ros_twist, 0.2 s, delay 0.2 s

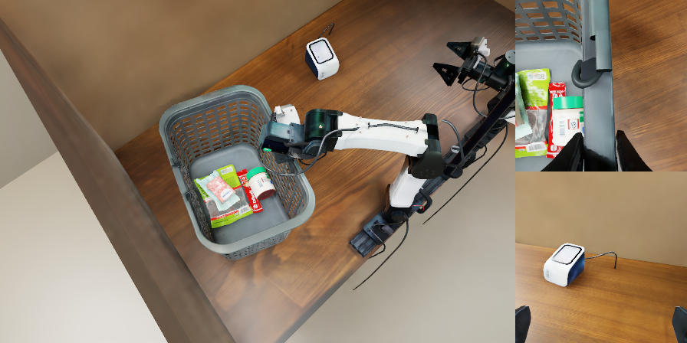R 241 -209 202, 97 23 -1, 23 -97 4, 101. L 305 432 264, 53 -18 -83, -35 -94 -2, 21. Camera -71 844 1190, 35 -30 -89, -65 -76 0

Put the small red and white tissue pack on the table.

right_twist: {linear: {x: 0.000, y: 0.000, z: 0.000}, angular: {x: 0.00, y: 0.00, z: 0.00}}
right_gripper: {position: 0.101}
left_twist: {linear: {x: -0.012, y: -0.021, z: 0.009}, angular: {x: -0.08, y: 0.03, z: 0.04}}
left_gripper: {position: 0.062}
